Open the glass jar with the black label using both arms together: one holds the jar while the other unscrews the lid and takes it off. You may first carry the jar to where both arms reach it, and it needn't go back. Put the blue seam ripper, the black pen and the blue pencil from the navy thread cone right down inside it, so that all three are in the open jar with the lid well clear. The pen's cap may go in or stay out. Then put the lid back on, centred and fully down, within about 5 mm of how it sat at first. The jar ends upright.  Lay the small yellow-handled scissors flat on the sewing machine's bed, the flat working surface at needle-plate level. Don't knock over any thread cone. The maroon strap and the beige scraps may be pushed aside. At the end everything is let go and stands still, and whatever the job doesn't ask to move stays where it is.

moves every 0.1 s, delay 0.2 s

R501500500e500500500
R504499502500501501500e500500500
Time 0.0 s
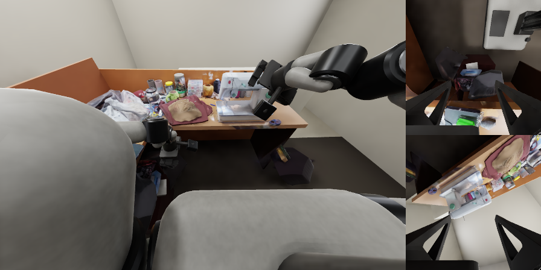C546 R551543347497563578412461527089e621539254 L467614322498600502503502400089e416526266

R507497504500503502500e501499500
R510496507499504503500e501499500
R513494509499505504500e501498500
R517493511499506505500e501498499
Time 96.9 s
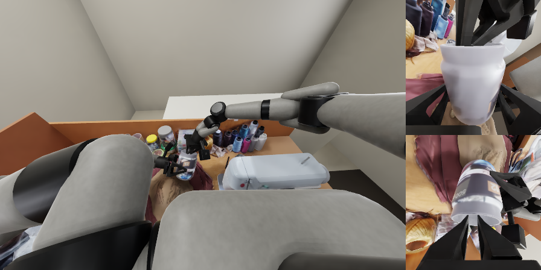C545 R480614333456589487419455463017e568532306 L479623320597522492508438422086e408551261

R510474524500504499500
R515474526499506498500
R521491518496511493500
R523504511494515490500
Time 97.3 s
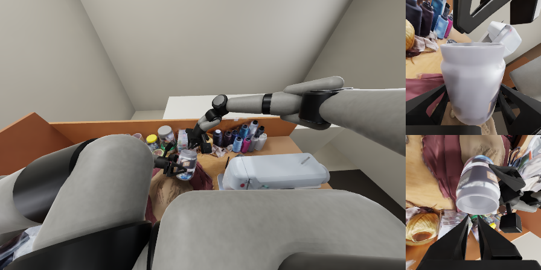C545 R482609337457589486419455464017e568530307 L479623320597522492508438422086e408551261

R524513506494516488500
R525514506494517488500
R526513507495517489500
R525513507495517489500
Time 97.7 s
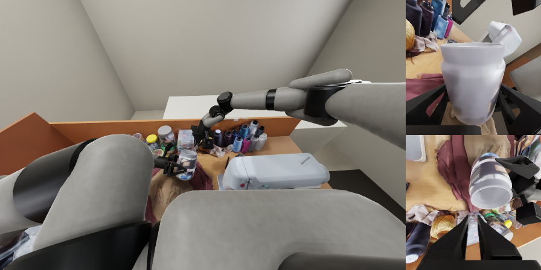C545 R490610341467593485408465484017e568526306 L478623320597522492508438422086e408551261

R526513506494517489500
R526513506494517489500
R527514506494517488500
R527514505494517488500
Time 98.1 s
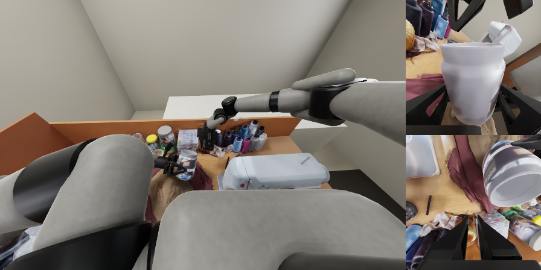C545 R499616343478596483403479508017e570526305 L478623320597522492508438422086e408551261

R529517505495514491500
R532519505496511493500
R527516503497508495500
R526516502498504498500
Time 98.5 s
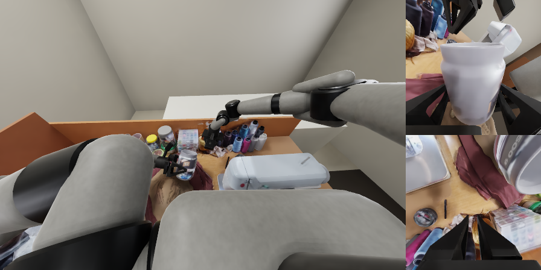C545 R509622345488597480404494528017e570527305 L478623320597522492508438422086e408551261

R528517503499503499500
R534521504
R525515502
R524515501499501499500
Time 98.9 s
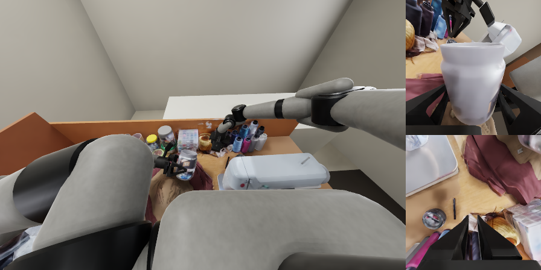C545 R520629346491597479406498534017e573530304 L479623320597522492508438422086e408551261

R527518502
R531520503499502500500
R523514501
R513513503
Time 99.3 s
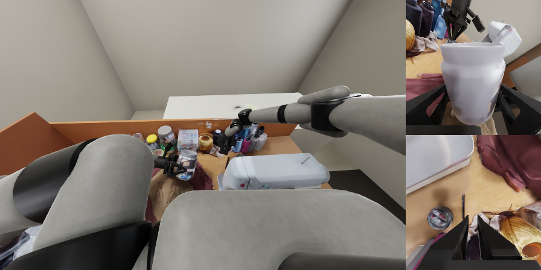C545 R530636346492597478406500534017e575534304 L479623320597522492508438422086e408551261

R507514503
R506515501500501500500
R501512500
R500508502
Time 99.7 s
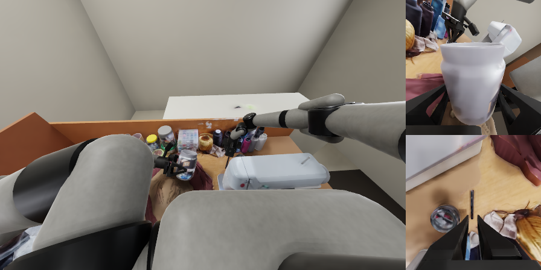C545 R538643347493597477407501536017e575538303 L479623320597522492508438422086e408551261

R500506501
R500505501
R500505501
R501504502
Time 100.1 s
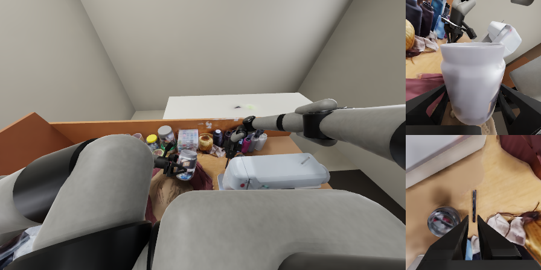C545 R539647347493597477407502536017e574541304 L479623320597522492508438422086e408551261

R501505501
R499502501
R497500501
R497498502
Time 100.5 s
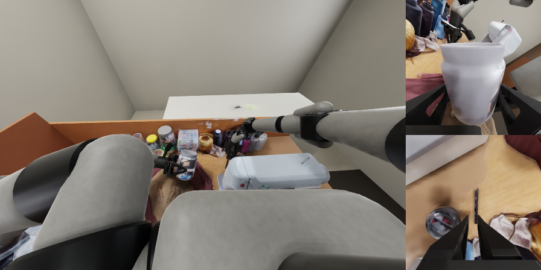C545 R540649347493597477407502536017e574543304 L479623320597522492508438422086e408551261

R498498502
R498498501
R499498501
R499498501
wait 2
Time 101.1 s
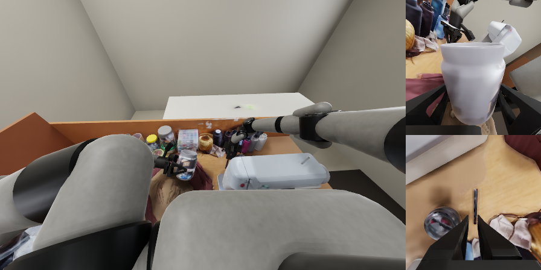C545 R540650347492597477407501536017e573543304 L479623320597522492508438422086e408551261

hold
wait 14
R499504502500501500514
R497510504500502500514
R497514502500502500508
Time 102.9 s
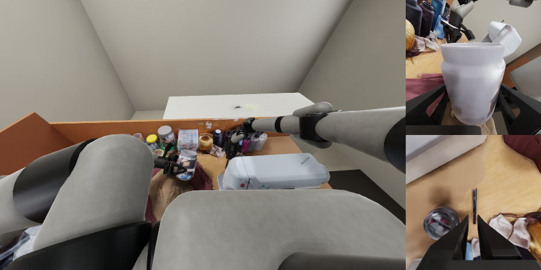C545 R540650348492597478407501536020e573544304 L479623320597522492508438422086e408551261

R495513498
R497508498
R498506500
R499507501
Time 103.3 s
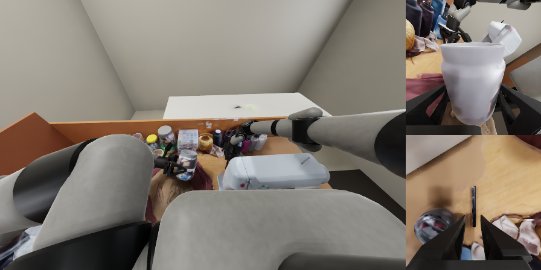C545 R539655349491597478408501538030e570547304 L479623320597522492508438422086e408551261

R498508499
R497507498
R497505499
R498505500
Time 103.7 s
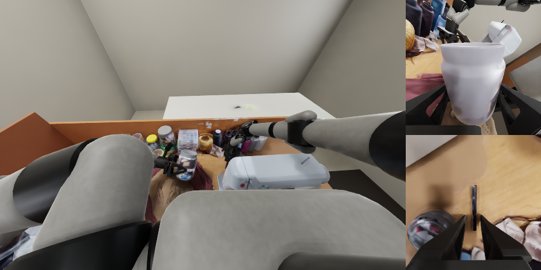C545 R540658349492597478408501538030e569550305 L479623320597522492508438422086e408551261

R498506500
R498505499
R498502498
R498502498
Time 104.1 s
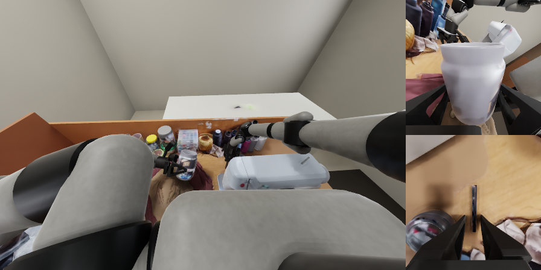C545 R539658349491597477407500537030e567551305 L479623320597522492508438422086e408551261

R500501499
R500499499
R500498499
R500500500
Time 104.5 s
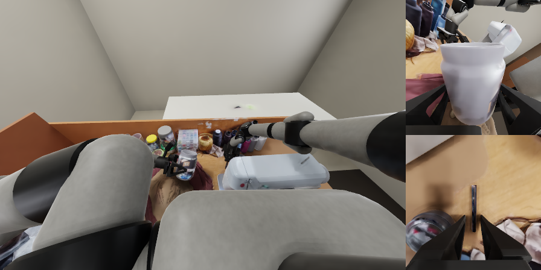C545 R539658349491597478407500537030e567550305 L479623320597522492508438422086e408551261

R500500500500500500500
hold
hold
hold
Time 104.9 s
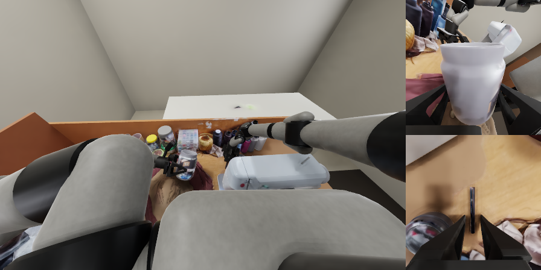C545 R538658348490597478407500538030e568550305 L479623320597522492508438422086e408551261

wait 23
R499499500500500500470
R499499500500500500470
R500499500500500500484
R501499500500500500494
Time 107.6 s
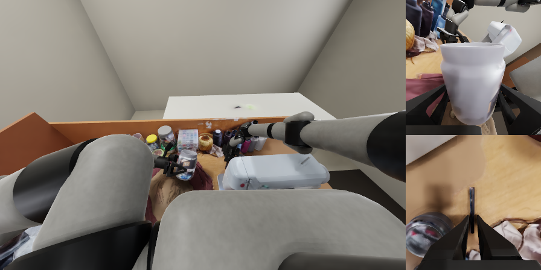C545 R538658349490597478407499537016e568550305 L479623320597522492508438422086e408551261

R501499500500500500493
R501499500500500500493
R501477500
R501455500
R501442506
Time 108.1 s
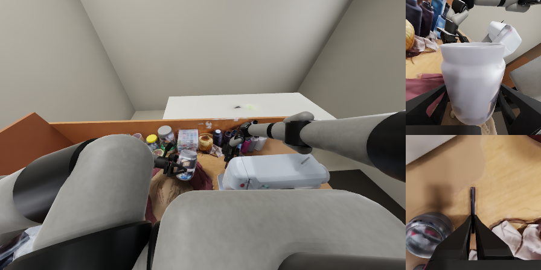C545 R537657348490597477407499537007e569549305 L479623320597522492508438422086e408551261

R501442509502502498493
R486453503
R470461500
R461464498501499500493
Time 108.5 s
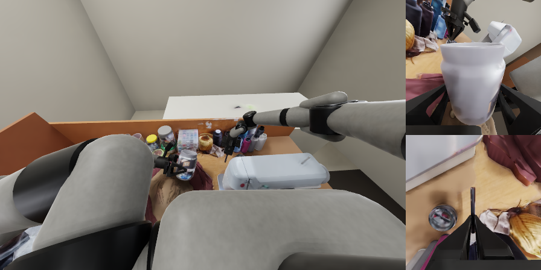C545 R534637349489597478407498537007e575535303 L479623320597522492508438422086e408551261

R458464498
R458463499501498500493
R458464499
R457463499503497501493
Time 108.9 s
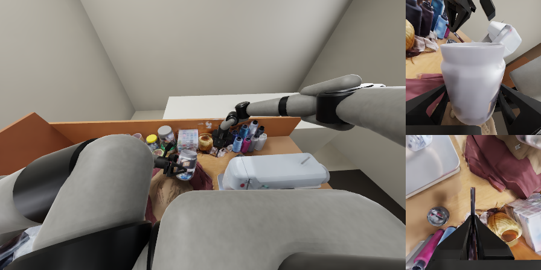C545 R521625348489597479407498537007e574528304 L478623320597522492508438422086e408551261

R455462500505496503493
R456462499506495503493
R457462499505495503493
R468475496503496502493
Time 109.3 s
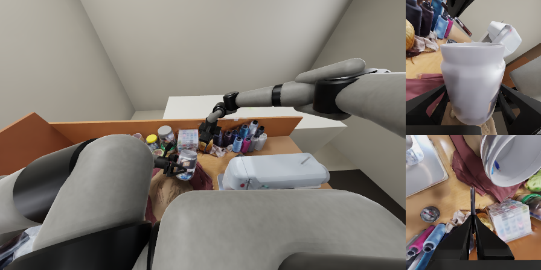C545 R502610347488598483405494532007e568521305 L478623320597522492508438422086e408551261

R480488495
R489496494501500500493
R491497495
R492498494500499500493
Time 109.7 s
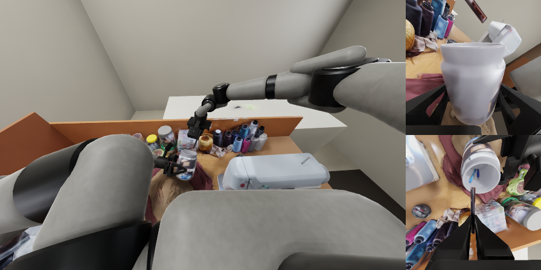C545 R491602347486598487404490527007e564517305 L478623320597522492508438422086e408551261

R492498496
R492497496501499500493
R492497496
R495497497
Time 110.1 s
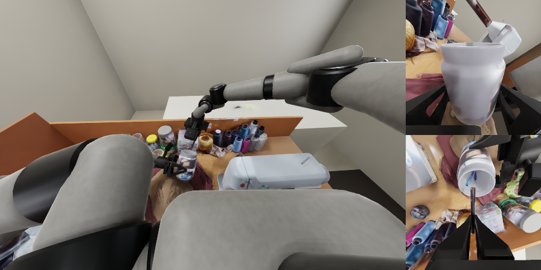C545 R488602345486598488404490526007e563517305 L478623320597522492508438422086e408551261

R498499498
hold
hold
hold
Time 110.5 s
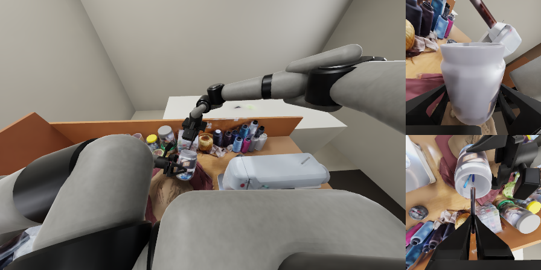C545 R486601344486598488404489526007e562517305 L478623320597522492508438422086e408551261

R499498499
R499498499
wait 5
R497507493
R494516485500500501493
R494518483
R496516486
R498508494
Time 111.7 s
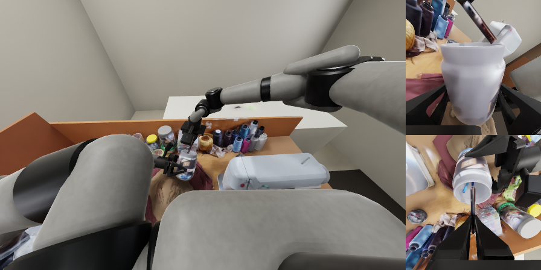C545 R484605340485598488404489526007e562517305 L478623320597522492508438422086e408551261

R498507495
R498508495
R498510492
R499506495
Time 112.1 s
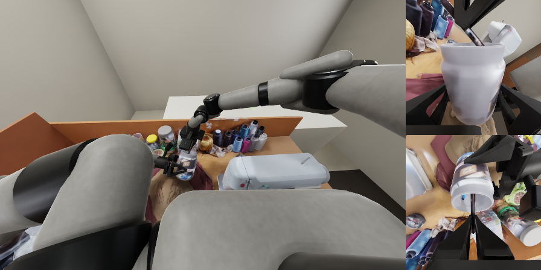C545 R483609337485598488404488526007e561519306 L478623320597522492508438422086e408551261

R499504497
R499505497
R499507495
R498506495
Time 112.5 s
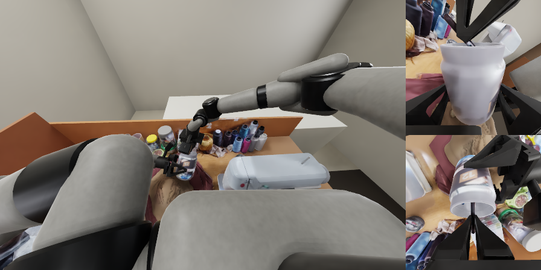C545 R482611335485598488404489526007e561520306 L478623320597522492508438422086e408551261

R498506496
R499504497
R500502499
hold
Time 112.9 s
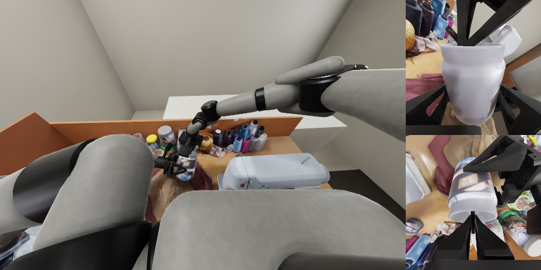C545 R481613333485598488404489526007e560521306 L478623320597522492508438422086e408551261

hold
hold
hold
hold
hold
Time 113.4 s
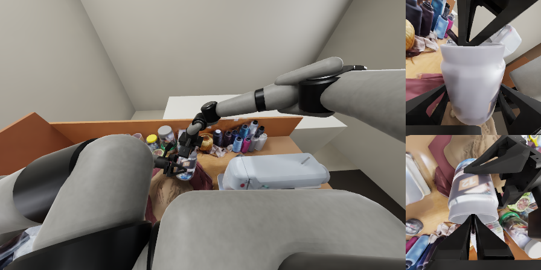C545 R481614333485598488404489526007e560521306 L478623320597522492508438422086e408551261

hold
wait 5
R501498501500500500540
R501496502500500500540
R504489509500500500540
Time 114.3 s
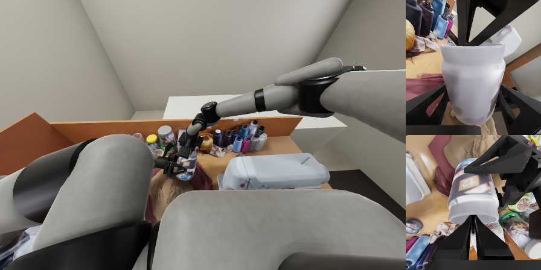C545 R481614333485598488404489526011e560521306 L478623320597522492508438422086e408551261

R506481515500500500540
R515478523501501499540
R524479525501501498527
R523483521501501498510
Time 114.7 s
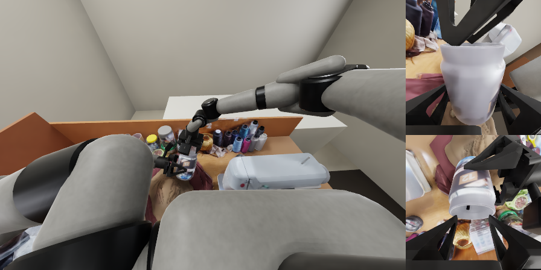C545 R482610336485598488404489524071e561520306 L478623320597522492508438422086e408551261

R526496512502501497500
R530508505503499497500
R536515503504499496500
R537515503504500495500
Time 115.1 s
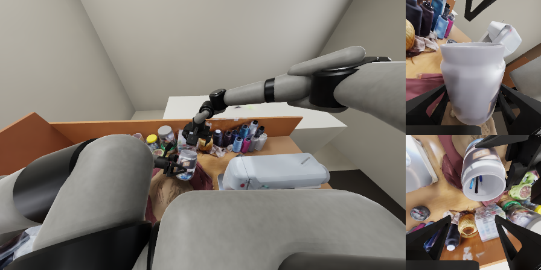C545 R491607343489599491403491524088e565517304 L478623320597522492508438422086e408551261

R536513503504500496500
R535511504504499496500
R538511505503500496500 L502499502504496500490
R537510504503500497500 L503500504507492501490
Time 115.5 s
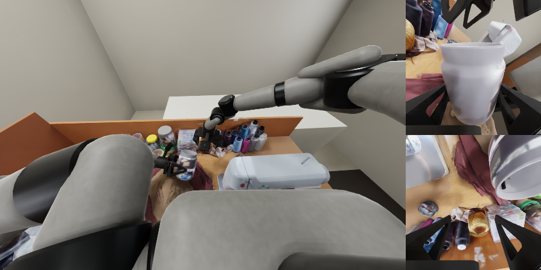C545 R505614343495600496403496522088e570516302 L478623320597522492508438422086e408551260

R537509503503499497500 L505500503508491500490
R538508503 L504502501508492500490
R538506504 L504501502509491500490
R539506504 L504501502509491500490
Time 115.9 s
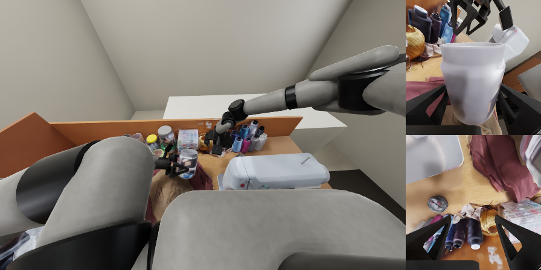C545 R519619344499600500402500521088e575516300 L480624322597523504516446418086e407550259

R540506504 L504501501509492500490
R541506503 L505501501509492501490
R540506503 L505500502509492500490
R539509502 L505500503509492500490
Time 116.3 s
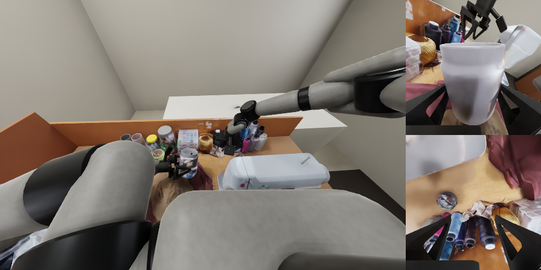C545 R531621346500600501402499520088e580515298 L481624324596522518526455414086e407551257

R538513500 L504501503509491500490
R537515498 L506499502509492500490
R532521496 L507498501509492499490
R526527494 L507498502510491499490
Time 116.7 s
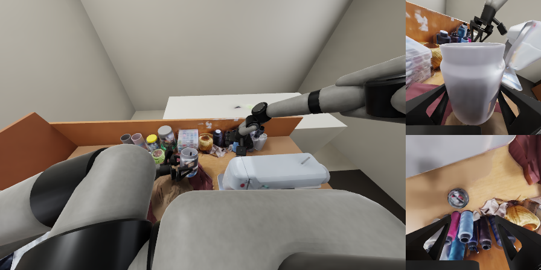C545 R547625347500600501402499520088e584517295 L482626325592520534539467414086e407554255

R522530491 L507499503510491499490
R517529490 L506498502508493499490
R513524493 L504498502507494499490
R509520495 L502497503507494500490
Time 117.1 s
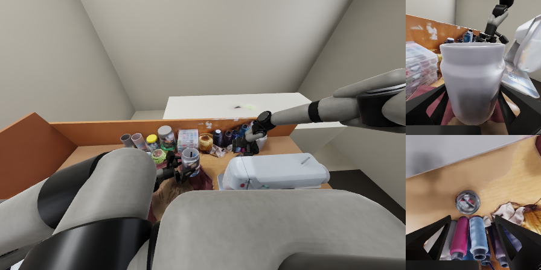C545 R556636345500600500402500520088e587522295 L484627326587515546549478416086e408558253

R508516497 L503497503506495500490
R504512497 L502496503505497500490
R503510497 L501495503505497499490
R504507498 L500495503504497499490
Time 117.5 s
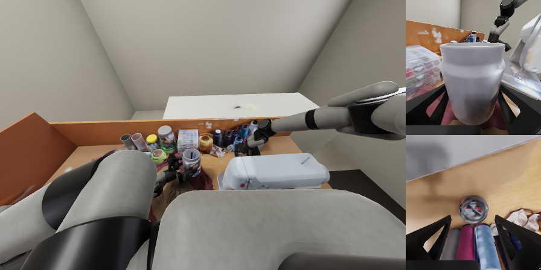C545 R559643343500600500402500520088e587527296 L485627326584513553554483418086e409562251

R503504499 L502497504507494500490
R502501500 L503497505510491500490
L505497504510492499490
L505497504510492499490
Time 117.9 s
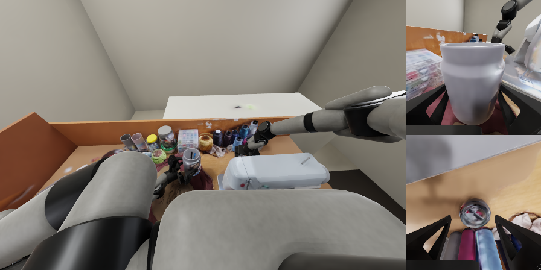C545 R560646342500600500402500520088e587529296 L485628328580510559560489421086e411565250

L503496506511490500490
L504496505510491499490
L503496502506496499490
L501495501502499499490
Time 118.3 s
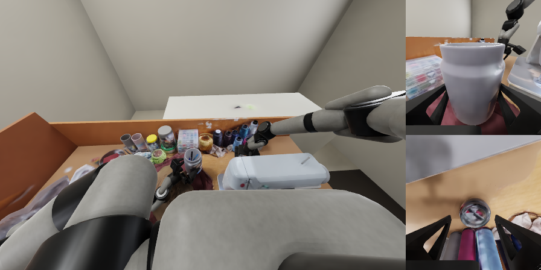C545 R560646342500600500402500521088e587529296 L487628329572502569569500428086e414572248

L499494502
L500493502
L500493502
L500493502
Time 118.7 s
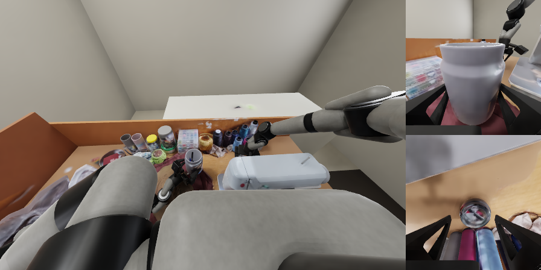C545 R560646342500600500402500521088e587529296 L487629329571501570570501429086e415574247

L500494502
L500495501
L500497501
L499498500
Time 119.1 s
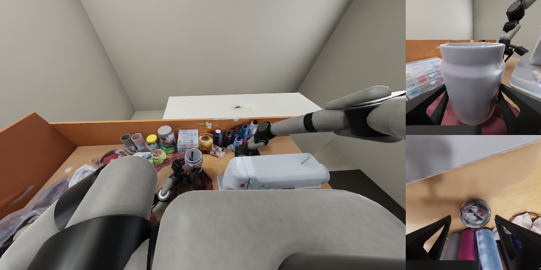C545 R560646342500600500402500521088e587529296 L487628329571500570570501429086e415574247

hold
hold
hold
hold
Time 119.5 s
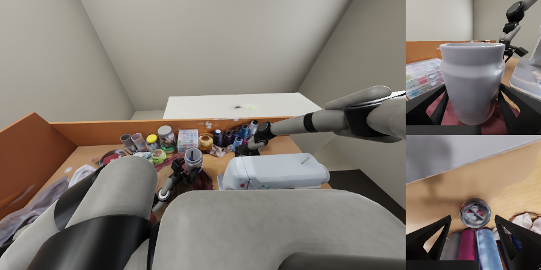C545 R560646342500600500402500521088e587530296 L487627329571499570570501429086e415574247

R497511499
R495521498
R491525495
R490514496
R494510501
R496510504
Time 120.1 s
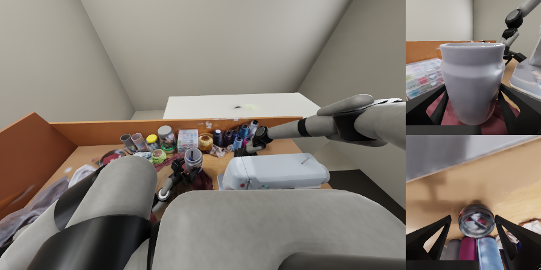C545 R560653342501600500402501521088e586534297 L487627329571499570570501429086e415574247

R496509503
R498509504
R499503506
R500500509
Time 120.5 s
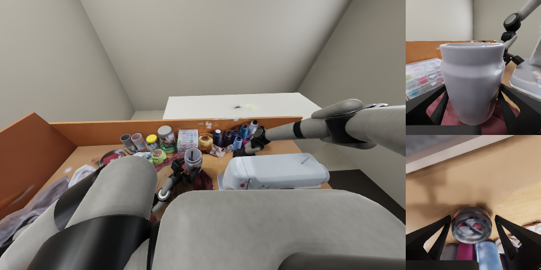C545 R559656343500600501402499521088e584537298 L487627329571499570570501429086e415574247

R496499506
R495500504
R495499505
R495498506
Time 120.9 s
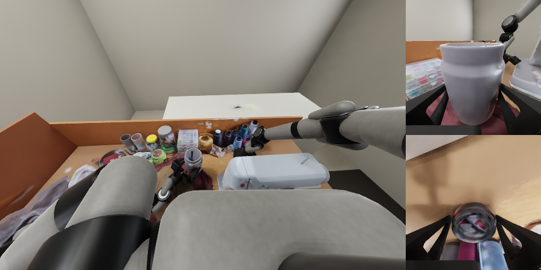C545 R561657346501600501402501521088e583539299 L487628329571499570570501429086e415574247

R494498504
R494499501
R495499498
R495499498
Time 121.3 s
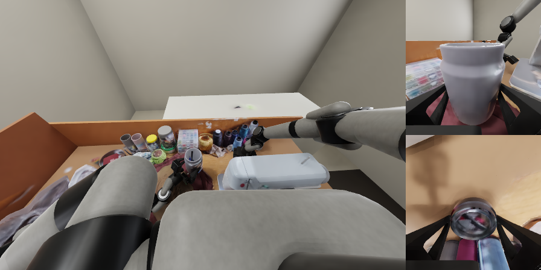C545 R562657348501600501402501521088e581540300 L487628329571499570570501429086e415574247

R495498499
R496498499
R497498499
R498499500
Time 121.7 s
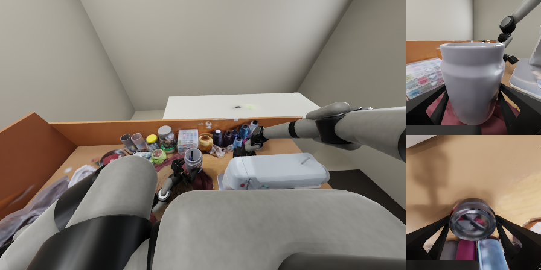C545 R561657348501600501402501521088e581540300 L487628329571499570570501429086e415574247

hold
R498499500
hold
hold
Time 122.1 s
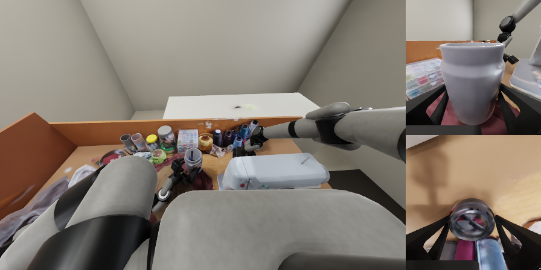C545 R561657348500600500402500521088e581540300 L487628329571499570570501429086e415574247

R499499500500500500460
R500499500500500500460
R500499500500501500460
R500499500500500500460
R501499500500500500460
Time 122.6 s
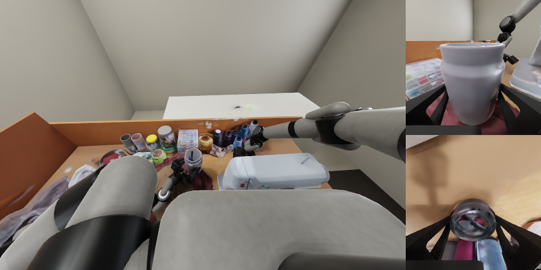C545 R560657348500600500402500521083e581540300 L487628329571499570570501429086e415574247

R501475500
R500451500
R506435505
R513435506502502497490
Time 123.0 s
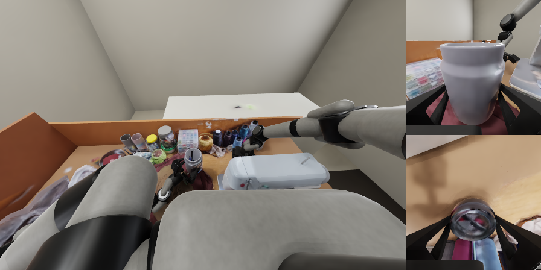C545 R557653347498600499402498520083e583536299 L487628329571499570570501429086e415574247

R505440500
R493443496500500499490
R476451496500493500490
R465460495500488500490
